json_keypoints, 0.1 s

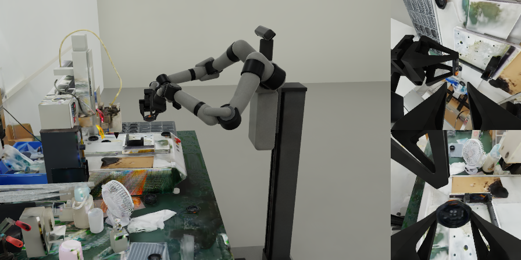R 515 -117 304, 2 82 -58, 100 -4 -1, 51. L 501 -73 351, 38 -54 -75, 0 81 -59, 32. Camera 496 1797 933, -10 -93 -34, -99 11 0
{"right": {"points": [511.9, -215.1, 372.9, 479.1, -115.7, 304.3, 550.3, -118.3, 303.4]}, "left": {"points": [454.9, -7.5, 440.4, 500.6, -51.6, 335.3, 500.6, -93.5, 365.7]}}

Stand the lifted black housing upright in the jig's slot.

{"right": {"points": [512.1, -215.2, 372.9, 484.3, -115.9, 304.2, 545.2, -118.2, 303.4]}, "left": {"points": [455.3, -8.2, 434.8, 500.9, -51.4, 329.2, 500.7, -94.4, 360.0]}}
